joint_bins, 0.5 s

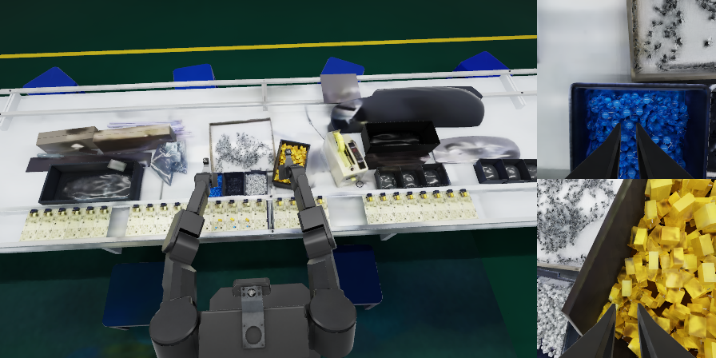R joints -48 6 21 -41 -31 2 54, 667 -148 97, 51 25 -82, 16 -97 -20, 20. L joints 51 -12 -39 37 36 13 -59, 647 221 60, 37 4 -93, 0 -100 -4, 15. Camera 37 -40 1329, 43 -2 -90, -6 -100 0

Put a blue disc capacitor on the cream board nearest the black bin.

120 125 128 148 128 134 118 50 128 128 128 128 128 128 128 35
